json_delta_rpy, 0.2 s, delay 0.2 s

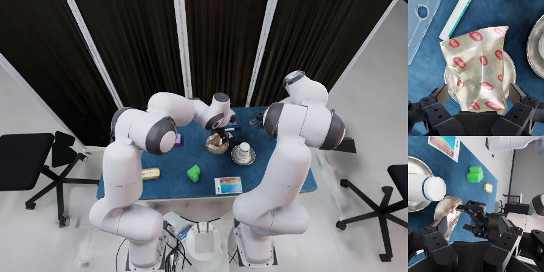R 466 -295 215, -23 85 -47, -12 45 88, 74. L 493 -115 78, 0 0 -100, -77 -64 0, 85. Camera -180 -20 1102, 56 -1 -83, -4 -100 -1

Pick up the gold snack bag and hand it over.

{"left": {"position": {"x": -1.2, "y": 0.5, "z": -17.6}}}
